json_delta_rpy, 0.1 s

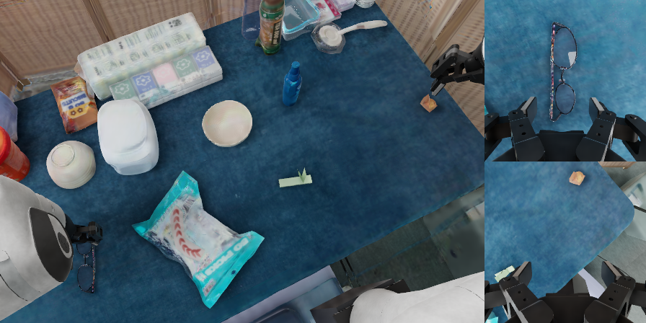R 295 -491 275, 0 0 -100, -70 -71 0, 85. L 410 256 47, 0 -1 -100, 26 96 -1, 64. Camera 136 4 836, 35 -16 -92, -42 -91 0

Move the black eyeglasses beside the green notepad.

{"left": {"position": {"x": 0.4, "y": 0.0, "z": -3.5}}}
